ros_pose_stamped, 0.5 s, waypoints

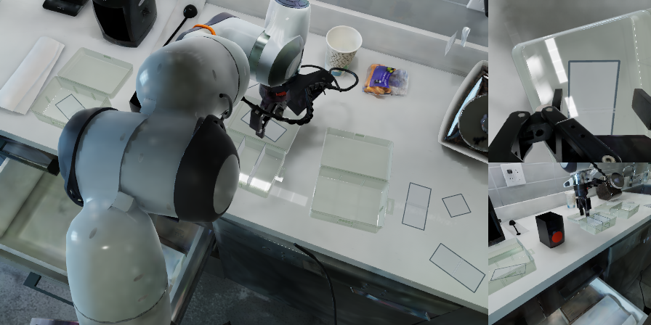R 575 -159 30, -19 5 -98, -82 55 19, 69. Camera -1 -151 962, 45 4 -89, 9 -100 0
pose: {position: {x: 0.5746, y: -0.1594, z: 0.0302}, orientation: {x: 0.471, y: -0.877, z: -0.069, w: 0.072}}
gripper: {position: 0.0686}

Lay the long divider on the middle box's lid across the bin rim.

pose: {position: {x: 0.5773, y: -0.1588, z: 0.0177}, orientation: {x: 0.468, y: -0.879, z: -0.063, w: 0.060}}
gripper: {position: 0.0683}
